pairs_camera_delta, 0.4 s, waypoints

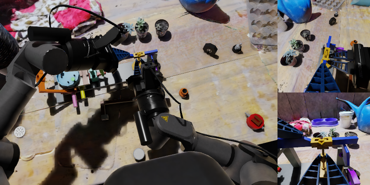R 2 -109 828, -23 -81 54, 97 -20 12, 12. L -42 -126 764, 70 -15 69, 46 85 -27, 0. Camera 841, 0 -31 -95

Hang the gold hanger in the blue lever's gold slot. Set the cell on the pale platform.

R: position x=-1 y=-2 z=-8 rotation rx=-0.9 ry=-2.5 rz=+0.8 grip=-12 | L: position x=-1 y=+2 z=+2 rotation rx=-0.4 ry=-0.2 rz=+0.0
